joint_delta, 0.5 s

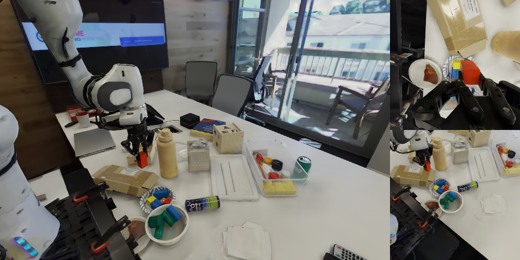R joints 30 5 -15 -158 -1 161 95, 375 98 225, -1 -1 -100, 99 17 -1, 32. Camera 134 -514 655, 58 68 -46, 75 -66 -2

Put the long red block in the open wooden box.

R528540551578512473467468
